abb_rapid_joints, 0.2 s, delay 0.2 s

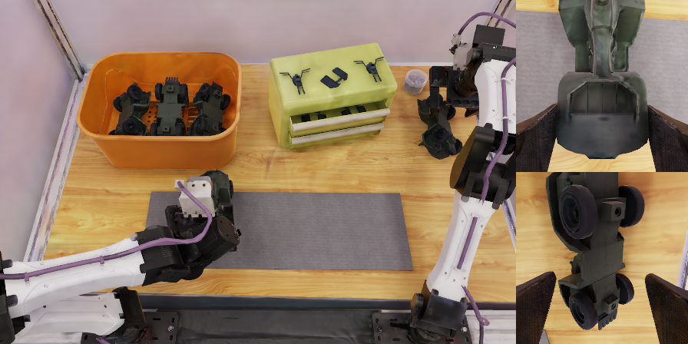R joints -16 136 133 -62 -5 -10, 510 -443 111, 41 -3 -91, -7 -100 0, 84. L joints -66 59 37 -36 -46 -55, 185 138 122, 80 -5 -60, 1 -100 9, 78. Camera -183 21 969, 51 2 -86, 1 -100 -1
T_ROB_R: MoveAbsJ [-15.8,136.3,133.0,-62.0,-5.4,-10.3], vmax, fine, tool0;
T_ROB_R: g_MoveTo 83.8;
T_ROB_L: MoveAbsJ [-66.0,58.5,37.1,-35.7,-45.7,-54.8], vmax, fine, tool0;
T_ROB_L: g_MoveTo 78.2;

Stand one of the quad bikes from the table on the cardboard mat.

T_ROB_R: MoveAbsJ [-15.9,136.4,133.7,-62.4,-5.9,-10.2], vmax, fine, tool0;
T_ROB_R: g_MoveTo 84.8;
T_ROB_L: MoveAbsJ [-66.3,61.0,35.2,-36.1,-49.9,-55.1], vmax, fine, tool0;
T_ROB_L: g_MoveTo 62.5;
